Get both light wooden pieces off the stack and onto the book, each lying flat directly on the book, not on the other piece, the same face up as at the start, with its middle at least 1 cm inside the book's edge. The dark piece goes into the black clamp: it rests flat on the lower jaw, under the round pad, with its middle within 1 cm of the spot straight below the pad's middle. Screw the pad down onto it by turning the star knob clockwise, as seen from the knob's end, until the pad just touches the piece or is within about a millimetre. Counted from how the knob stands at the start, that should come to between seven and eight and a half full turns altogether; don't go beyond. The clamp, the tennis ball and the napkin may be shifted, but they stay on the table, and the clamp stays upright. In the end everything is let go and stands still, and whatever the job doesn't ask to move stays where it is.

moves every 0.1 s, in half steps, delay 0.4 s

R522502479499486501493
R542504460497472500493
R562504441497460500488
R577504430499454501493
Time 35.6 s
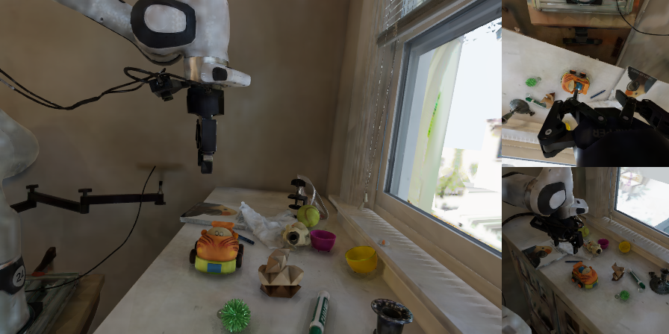C508 R479529396503600502475499597088e362444361

R584506426497452503488
R585506427497450503493
R587506429496450501488
R587506431497448500493
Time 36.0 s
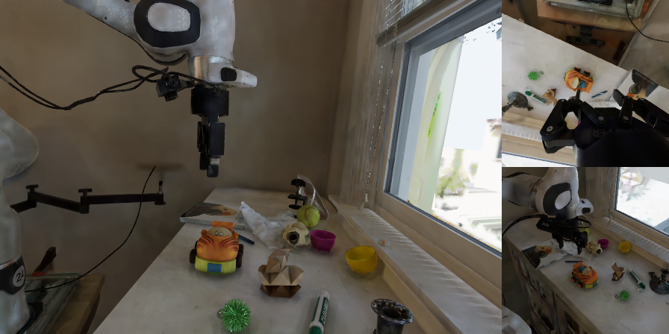C508 R482529391503600501463500593076e365443361

R587508431497448500489
R585510433497448500494
R584518434496450501491
R582528436496452501495
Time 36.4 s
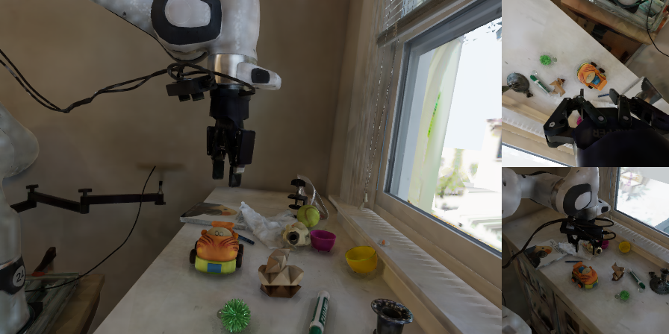C508 R493530381501600501442499582061e375441361

R576538441496456501494
R566542451497462500500
R556540460497468500500
R540526476499478499500
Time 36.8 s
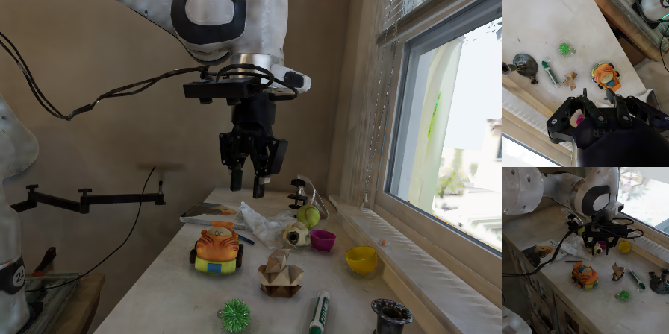C508 R503532371500600501425499566050e385440362

R533522482500484497500
R527518488500486497500
R524518488500488497500
R521518491500490497500
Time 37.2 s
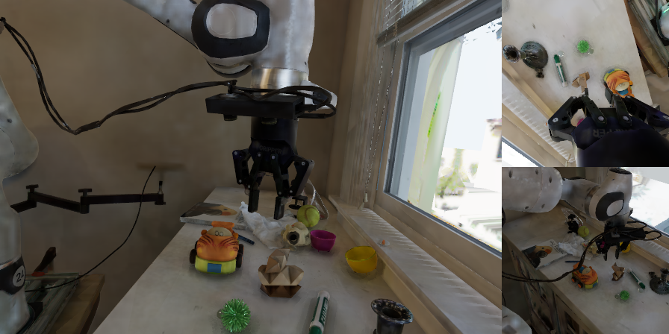C508 R511539363498600500414499552045e395440363

R521516491502490496500
R520516492502492496500
R519514491503492497500
R517514492503492497500
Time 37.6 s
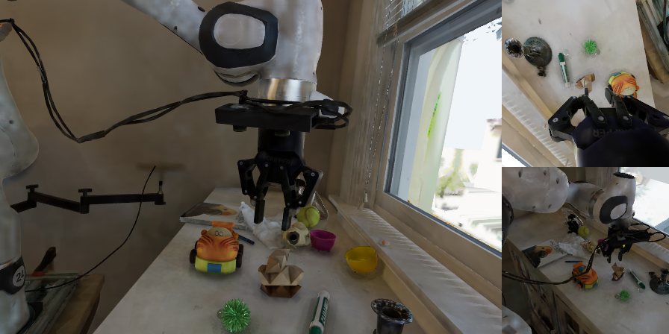C508 R513542361498600499412499547045e399441363

R516510493503494497500
R514506498503496497500
R513502502
R513498502
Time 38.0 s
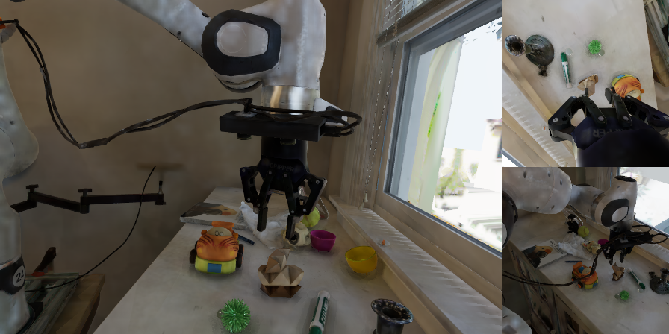C508 R515545360499600498410500544045e401441364

R513498502
R511498503
R510500502
R506500500
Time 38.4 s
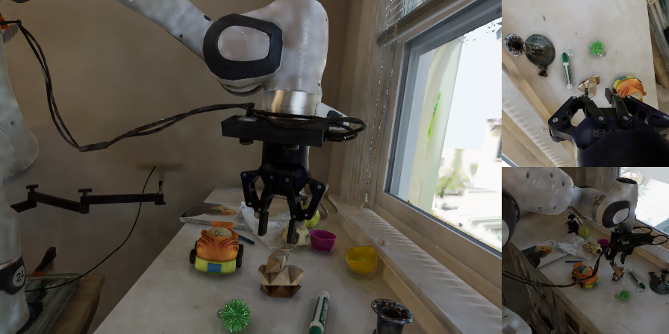C508 R515546359499600498410500543045e402441364

hold
hold
hold
hold
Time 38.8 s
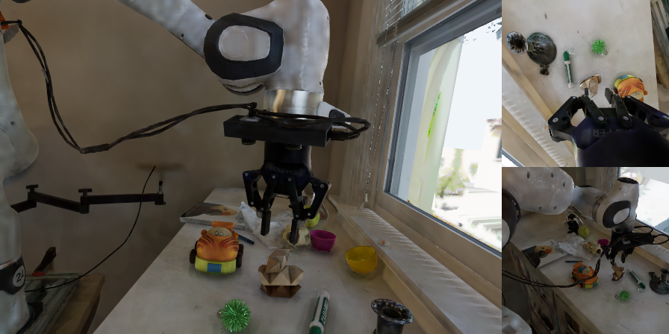C508 R516546359500600499409500542045e402441364

R500516503
R501532501
R501534501
R499540501
R496538501
R493534501
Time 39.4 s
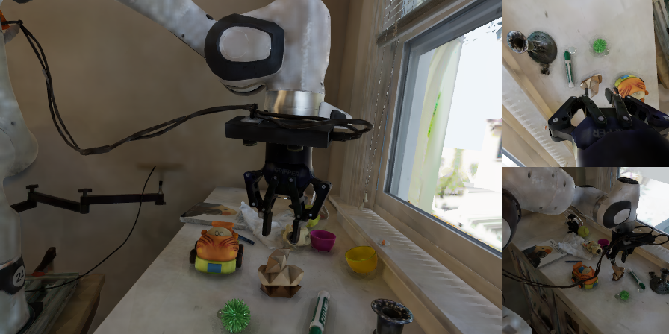C508 R517546360500600500409500542045e403441364

R491530503
R490526501
R490524501
R490522501
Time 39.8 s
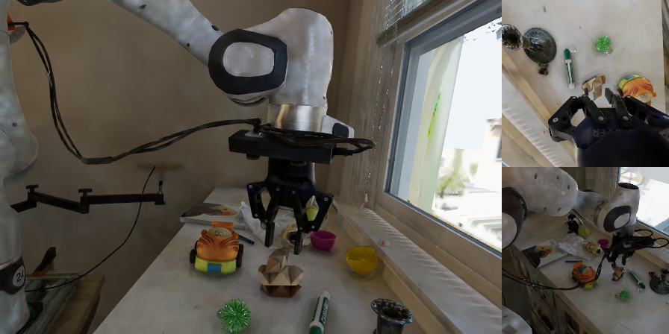C508 R518551360500600499409500542045e406442365

R490520501
R490516501
R490514501
R490512501
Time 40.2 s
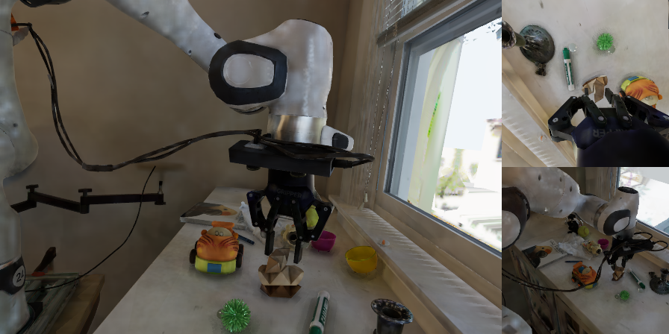C508 R518554360500600499409500542045e408442365

R490510501
R489508503
R489506503
R489506503500498500460
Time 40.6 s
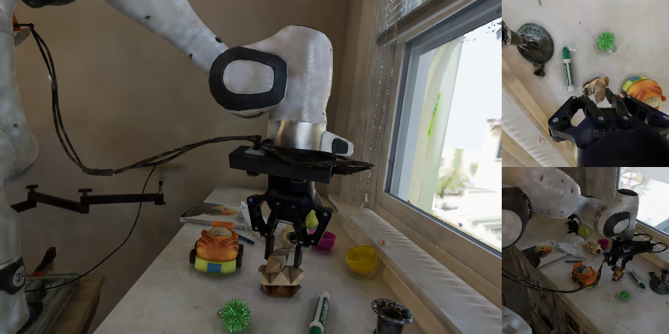C508 R519556360500600499409500542045e409442365

R490504501500498500460
R491502503501498499460
R493498501501498499469
R494496500501500499479
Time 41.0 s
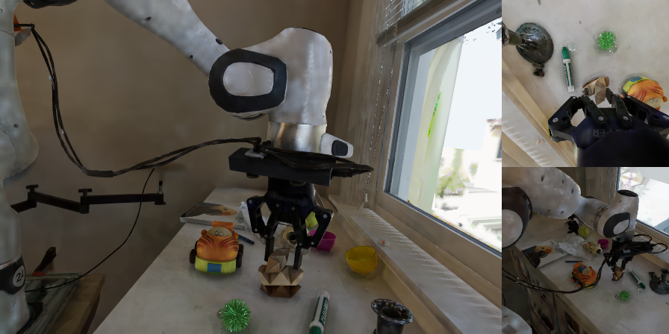C508 R518557360500600499409500542043e409442365

R494498500500500500480
R497498500500500500480
hold
hold
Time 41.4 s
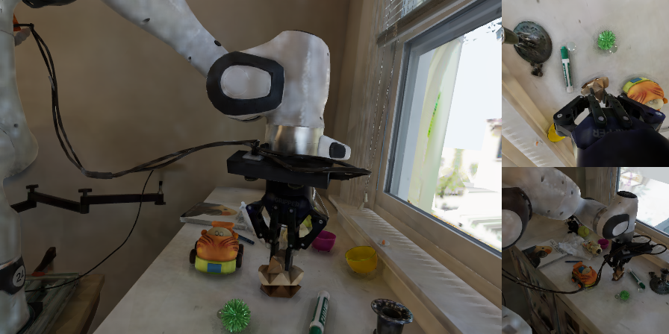C508 R518558360500600499409500541021e409442365

hold
hold
hold
hold
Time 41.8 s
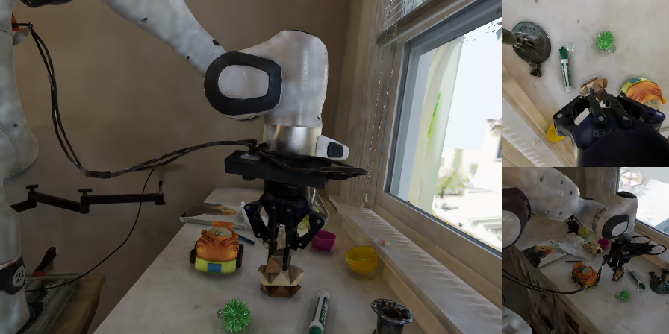C508 R517557360500600500409500541021e408442365

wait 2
R500470500
R500440500
R496416510
R490402521
R479410542
R472426557
R464452573494504506490
R463474580494504506490
R460490582493504504490
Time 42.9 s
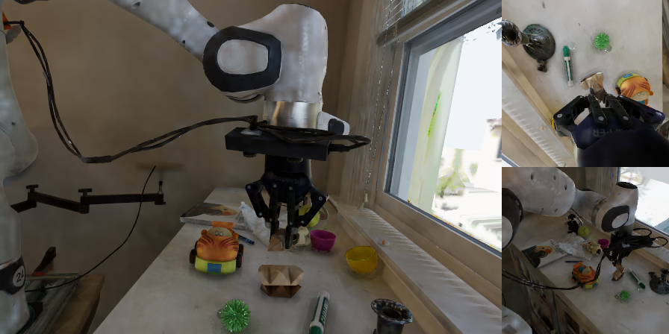C508 R517547362502600502408501540021e403441364

R457500582493504504490
R453502581493506504490
R453502581494506503490
R454500579494506503490
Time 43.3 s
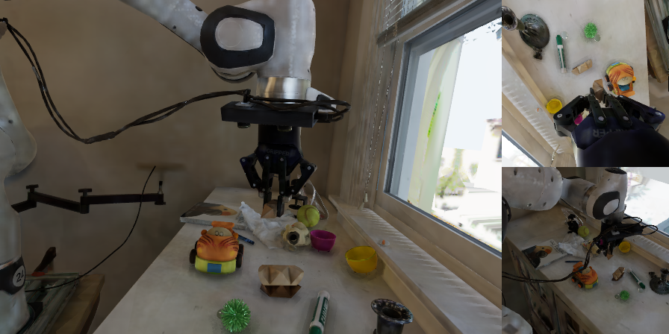C508 R514539374502600502408500539021e397440364

R454498579494506503490
R454498579494506503490
R454500582496506501490
R454500582496506501490
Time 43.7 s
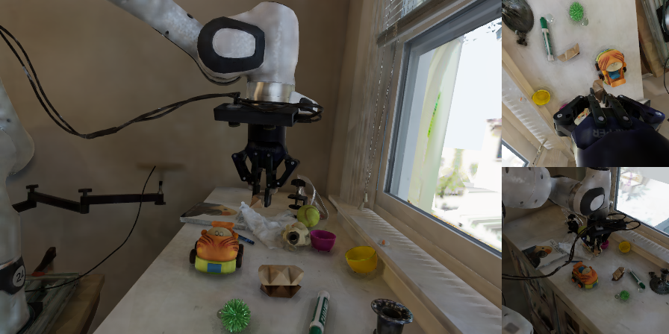C508 R508539387501600502408500539021e394440365

R455500584496506501490
R457500585497506503490
R457500585497506503490
R458502587497506503490
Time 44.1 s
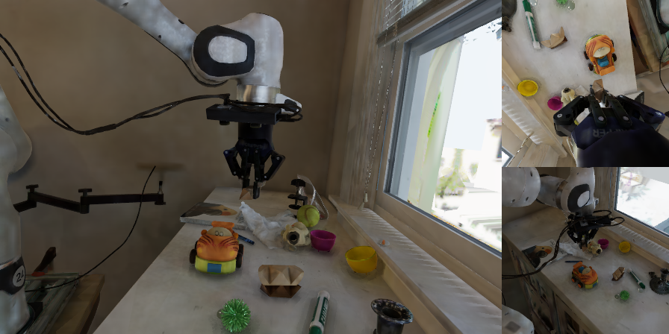C508 R503539400501600501408500539021e392440366

R457502588499506501490
R458502589500506503490
R460502591500506503490
R462502591500508503490
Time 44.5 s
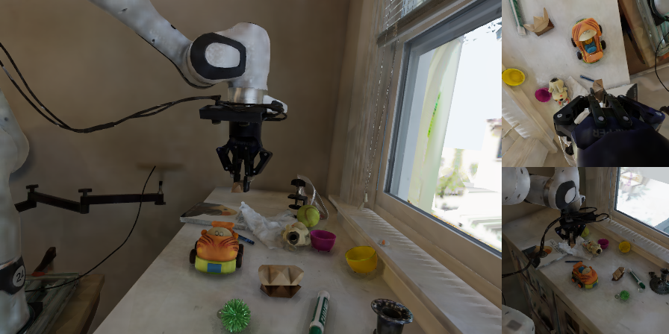C508 R497539413501600500408501538021e391440367

R467502593499508501490
R469502595499508501490
R472502598500506503490
R475506601500506503490
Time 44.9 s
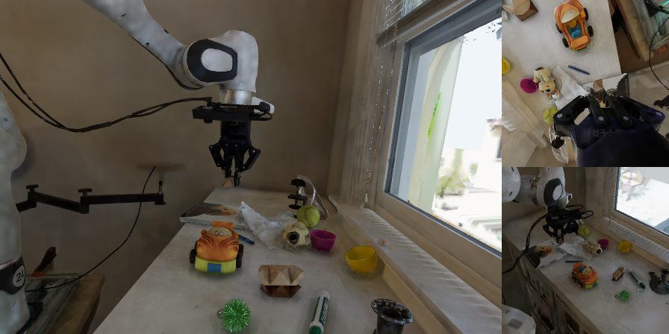C508 R491539426501600500408501538021e390440368

R476512603500506503490
R479526600498506504490
R479540597498506504490
R485554583498508504490
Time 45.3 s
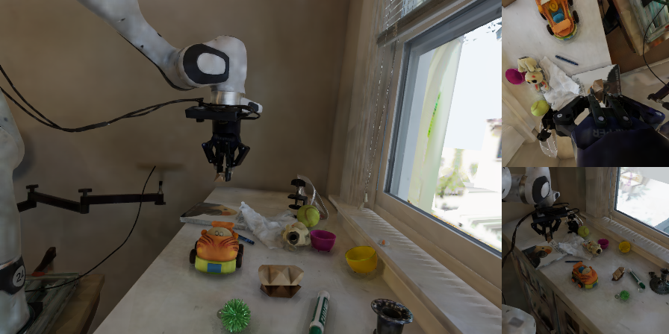C508 R484539439501600500408501538021e390440370

R491560566500508503490
R497558552500506503490
R502542534499506501490
R502538526499506501490
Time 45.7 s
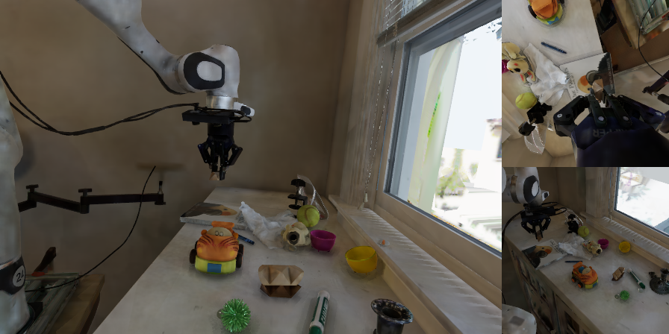C508 R479541451501600500408501538021e393440374

R502534520499506501490
R501532518497506500490
R500532517
R500530514
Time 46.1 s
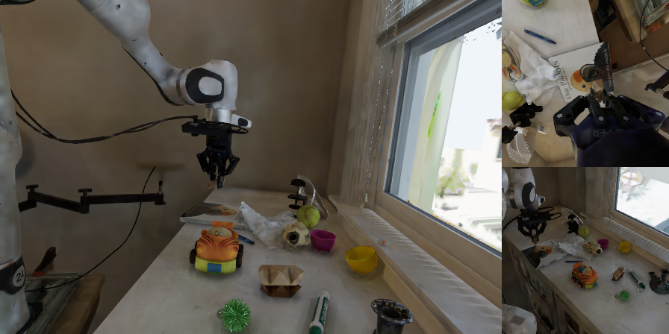C508 R478549457500600501408500539021e398441377

R501530513
R500530511
R501530510
R500524508
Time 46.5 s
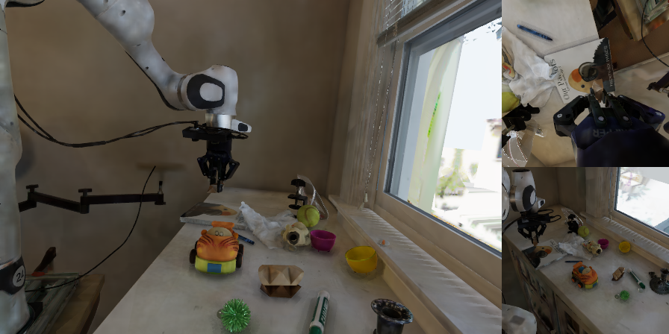C508 R478552459500600501408499539021e400442379

R500520506
R501514504
R503512503
R503510503
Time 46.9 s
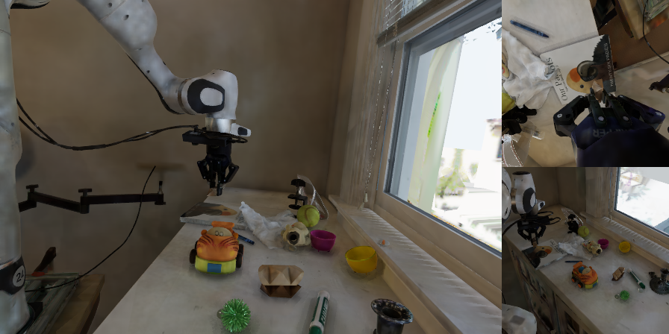C508 R478555460499600501408499540021e401442380

R503510503
R501510504
R501508504
R503504503
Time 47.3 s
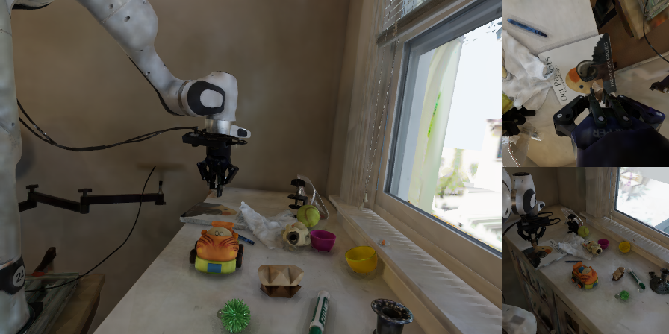C508 R478556460499600501408499540021e402442380

hold
R504496502
R501496501
R501496501
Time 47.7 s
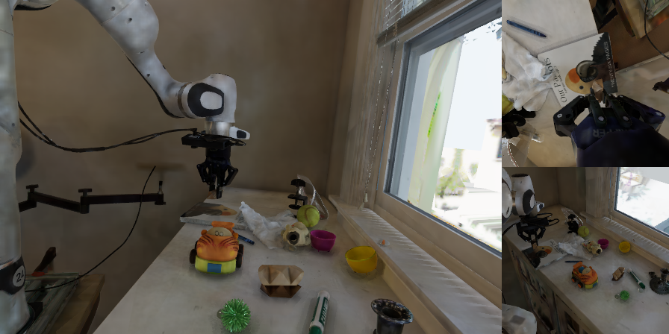C508 R477557461500600499409500541021e402442381

R501496501
hold
hold
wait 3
R499514499
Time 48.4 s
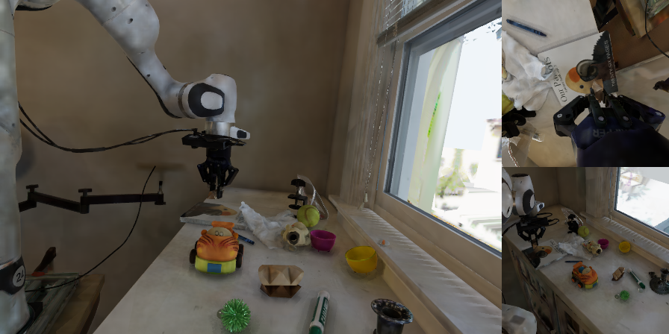C508 R478557461500600500409501541021e403442381

R499526499
R499532499
R501534499
R501532499
R501528499
R500522497
R499520496
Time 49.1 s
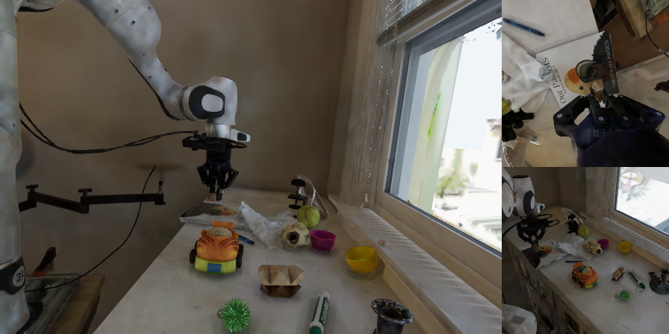C508 R478559461499600499409500541021e404443382

R499518496
R499516496
R499516496
R499512496
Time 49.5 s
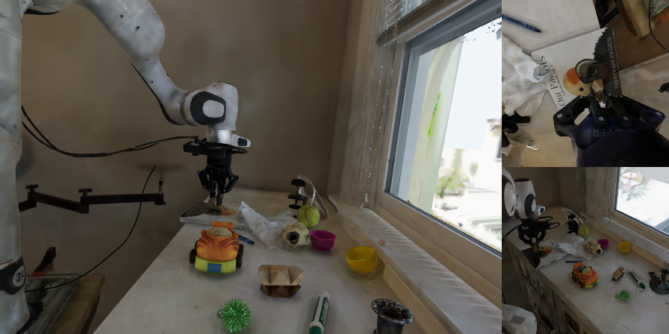C508 R478563461499600499409500541021e406443383

R497512494
R497510494
R497508494
R497508494501500499524
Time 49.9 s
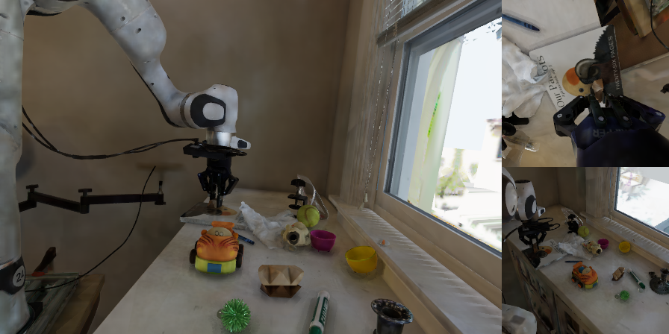C508 R478564462499600499409500541021e407444384

R497508494501500499524
R497508494501500499523
R496506493501500499514
R494504494500500500505
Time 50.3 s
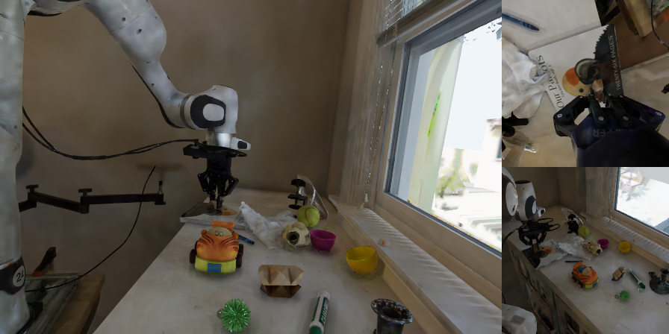C508 R478565462499600499409500541021e407444384

R493504496
R493504496
R493504496
R493504496
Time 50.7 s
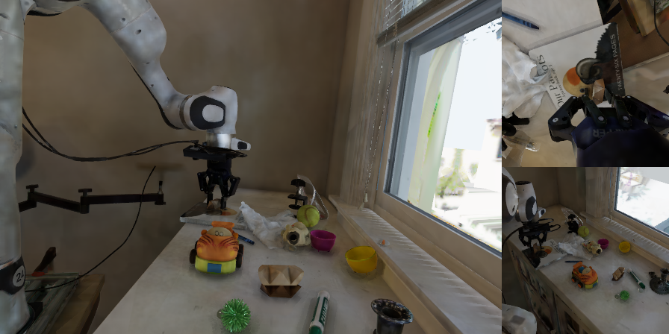C508 R479565462500600500409500541044e407444384

R493504496
R493504496
R493504496
R493504496
R493504496
R493504496
R494504497
R494504497
R494504497
R494504497
R494504497
R494504497
R494504497
R494504497
R494504497
R494504497
R494476497
R494446497499502501500
R494418497499504501500
R501390504
R510374502504508499500
R514368500506510500500
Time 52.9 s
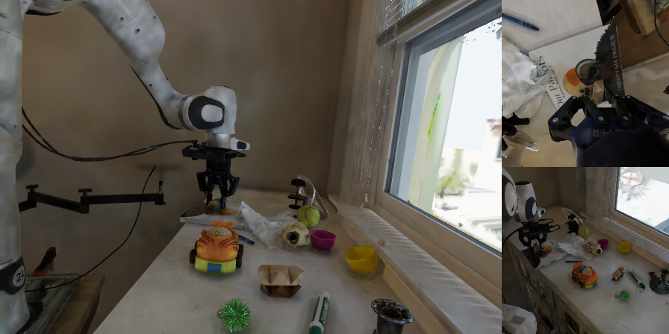C508 R478565461500600499409500541044e406443383

R524382482506516500500
R533396463506520500500
R541420444506524500500
R544438433504524502500
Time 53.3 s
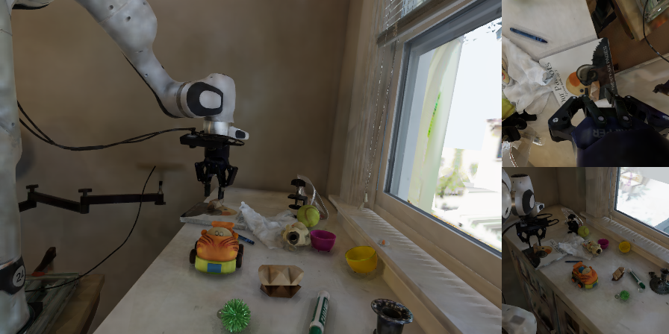C508 R477555458500600497410501543044e401442380

R544456428504526502500
R542466425506526500500
R539472422506526500500
R539472422506526500500
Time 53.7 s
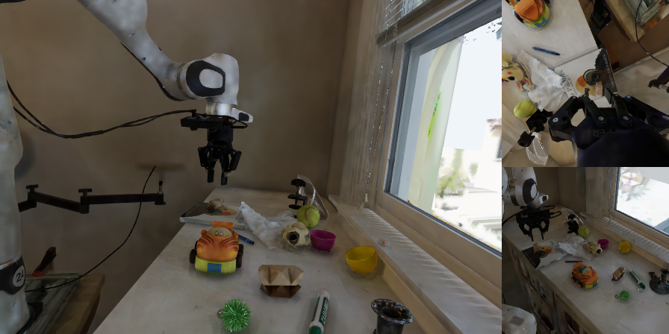C508 R480544451501600497414502551044e396441375

R539472422507526499500
R539470422507526499500
R539470422507526499500
R540470423506526497500
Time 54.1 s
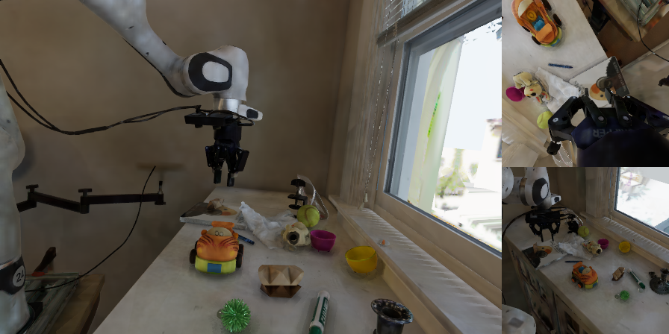C508 R486543438500600497421502561044e394440372

R542470425506526497500
R543472423506526497500
R546472421504526496500
R546472418504526496500
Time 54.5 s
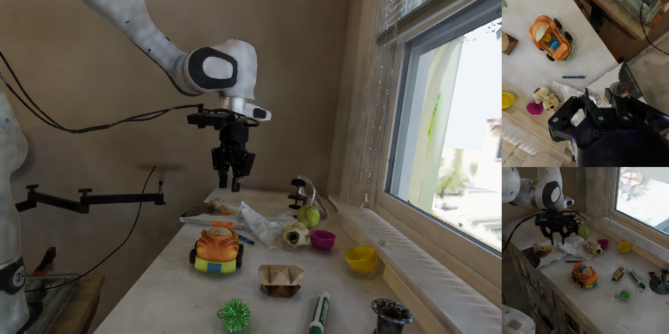C508 R490543425499600497429501570044e392440370

R547472416504526496500
R550470416502526496500
R550470416502526496500
R552470415502526496500
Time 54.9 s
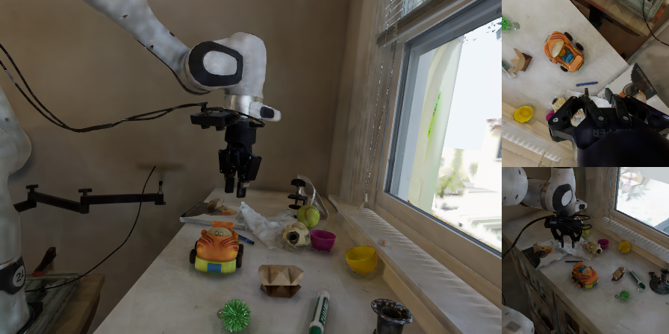C508 R495543412498600498439500579044e391440368

R553470414500524494500
R557470412500524494500
R560470412499524496500
R564470411499526496500
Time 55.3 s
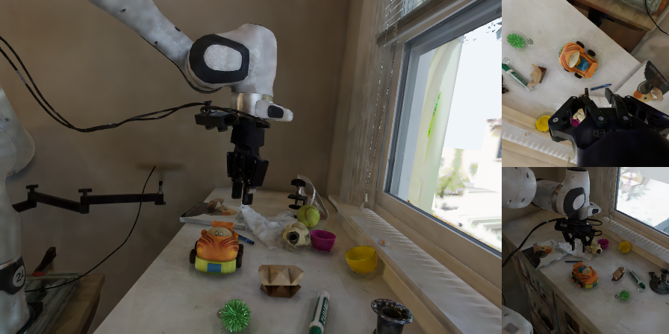C508 R499543399497600500450499586044e391440367

R569472410499526496500
R572474410499526496500
R572482410499524496500
R572488410497524497500
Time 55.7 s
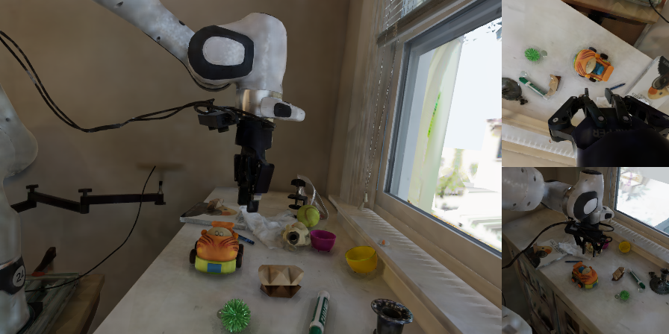C508 R503543386497600500461499592044e392440365

R569502418496522496500
R565508429496518496500
R561512442497514494500
R553502460497510494500
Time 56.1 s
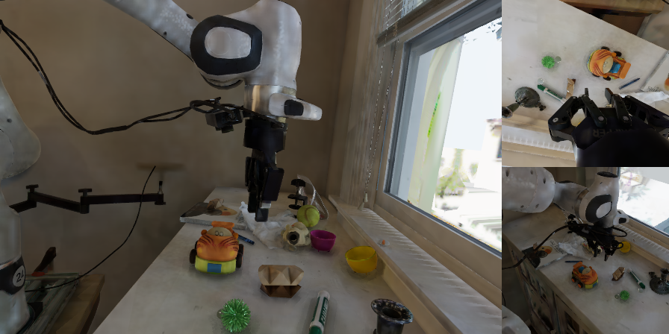C508 R508543373498600501473498596044e394440365

R549500470497508494500
R547498477497506494500
R546496479497506494500
R544496477499504496500
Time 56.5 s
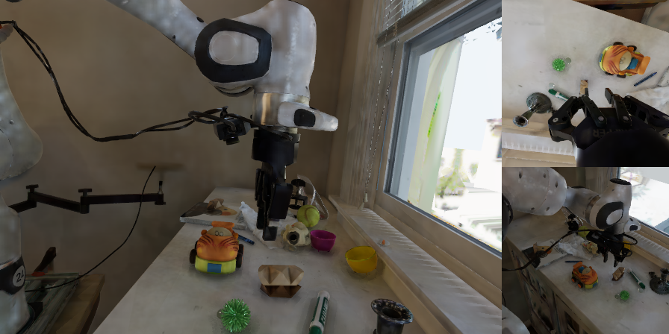C508 R511547364497600501482499598044e399441365

R543496478499504496500
R543496478500504494500
R544494480499504493500
R543494481499504493500
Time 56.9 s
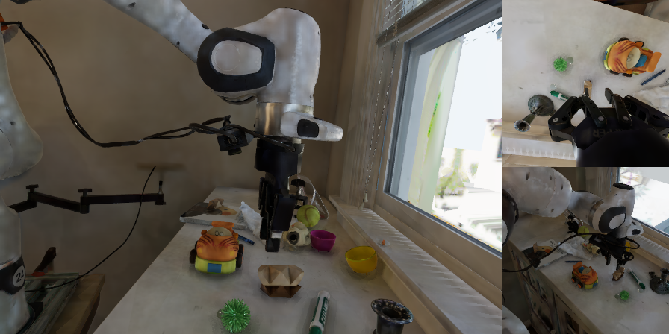C508 R512550362497600500484499599044e402441365

R540490484500504494500
R537486487500502494500
R536482488500502494500
R537478490500502494500
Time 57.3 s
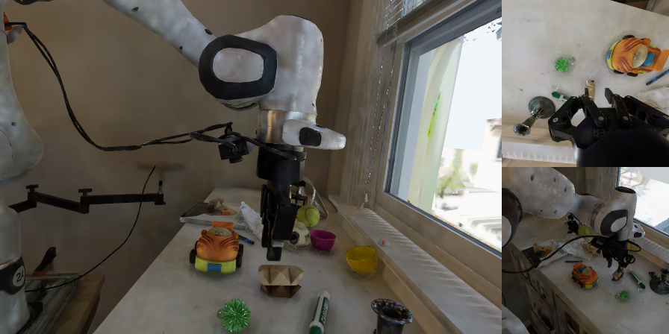C508 R513553360497600500486500599044e404441365

R537478490500502494500
R537478490500502494500
R533480491
R523488495
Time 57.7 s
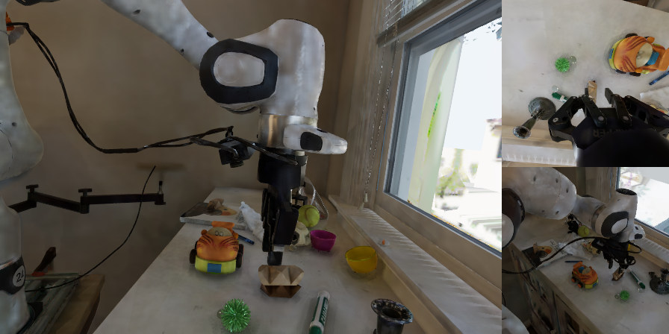C508 R513554359497600500486500599044e405442365

R513496499
R503500503
R498502504
R496500504
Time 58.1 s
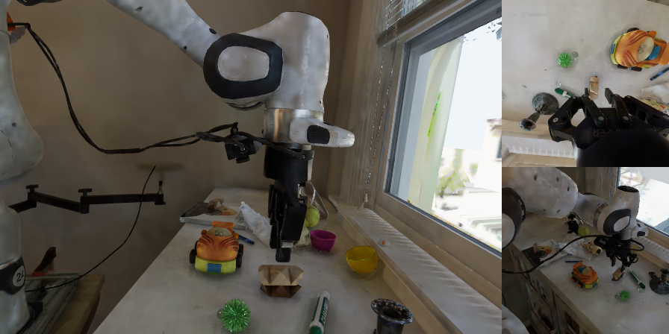C508 R517552358499600499487500599044e406442365

R494498503
R494498503
R494498503
R494498503
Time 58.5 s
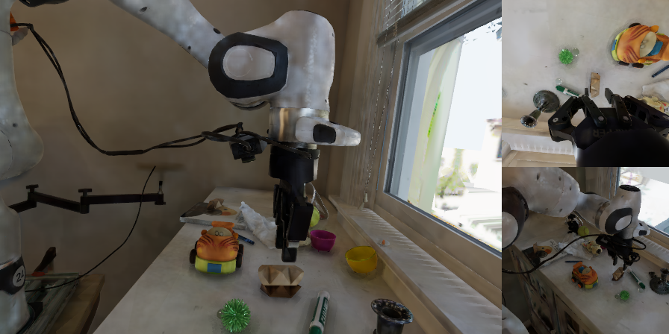C508 R519552358500600499488501599044e407442365

R494498503
R496498501
R496498501
R497496503
R497496503
R496514501
R496530501
R496540501
R497548500
R501548499
R504544499
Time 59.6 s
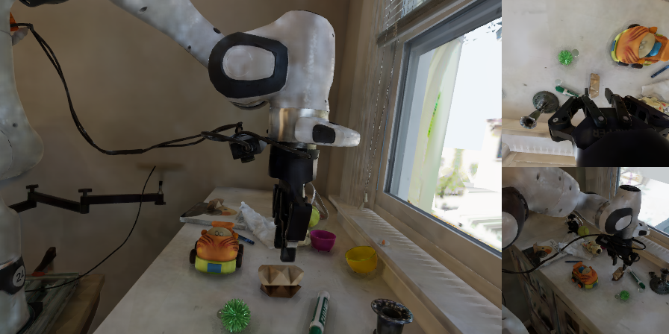C508 R518552358499600500488500599044e407442365

R504536499
R507532499
R507532499
R507526499
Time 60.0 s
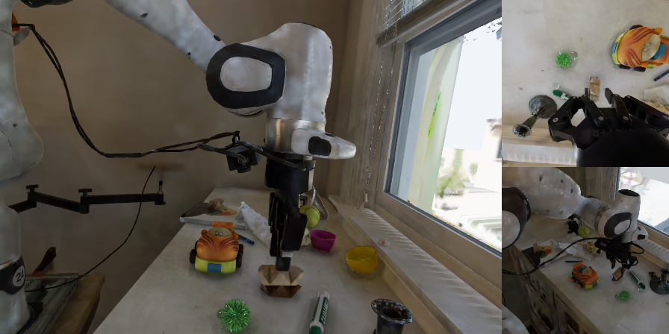C508 R517556358498600500487500599044e408442365

R504526499
R504524499
R504522499
R507520499
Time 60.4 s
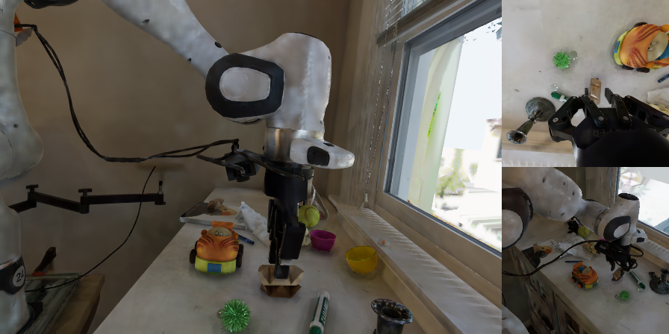C508 R517559358497600500487500599044e409443365

R507518499
R507516499
R507516499499502496460
R507516499499502496460
